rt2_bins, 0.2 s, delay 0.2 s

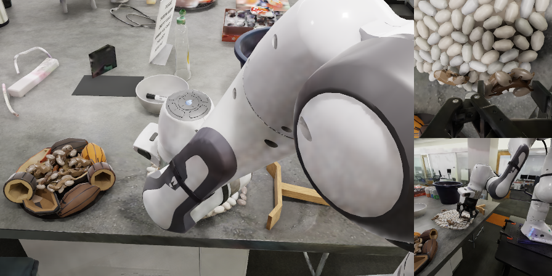R 433 265 69, 29 12 -95, -90 -29 -31, 62. Camera -124 199 717, 76 -1 -65, 0 -100 1

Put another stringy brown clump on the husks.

0 128 128 128 128 128 128 75
